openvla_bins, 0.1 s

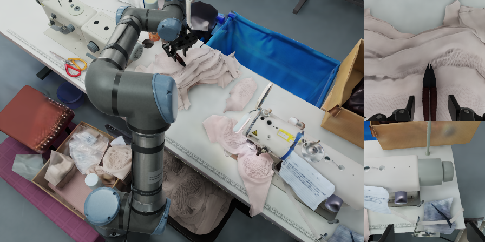R 511 280 726, 31 3 95, 79 55 -28, 88. L -10 -277 1331, 5 52 85, -87 44 -21, 46. Camera 1208, 0 -43 -90

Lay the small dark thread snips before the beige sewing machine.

128 128 128 128 128 128 255 128 128 129 128 128 128 134
